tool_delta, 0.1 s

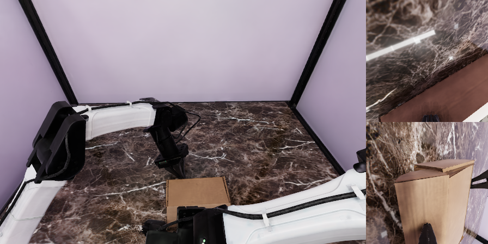R 5 515 215, -12 72 68, 2 -69 73, 0. L -10 536 354, 40 82 -41, 88 -47 -10, 0. Camera 580, -1 65 76, 100 1 0

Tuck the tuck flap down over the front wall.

R494492505500498497501 L497501498497499501500
